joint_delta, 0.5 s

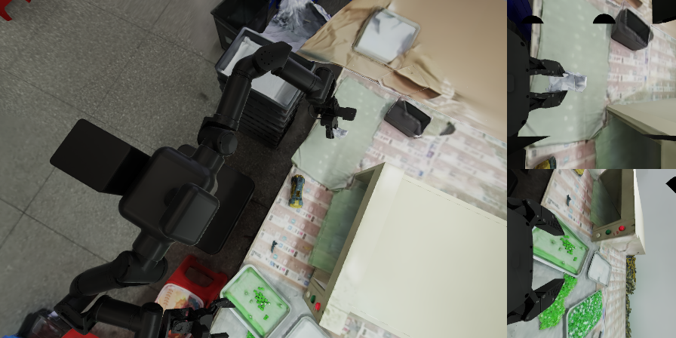R joints 56 -41 -43 -147 -60 39 -1, 368 -331 146, 77 25 -59, 28 -96 -3, 108. L joints 134 74 113 -94 93 38 -7, 372 622 92, 42 3 -91, 7 -100 0, 34. Camera 228 74 1249, -9 16 -98, 87 50 0

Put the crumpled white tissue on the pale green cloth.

R501499499501499498499500 L517639523616407489467479
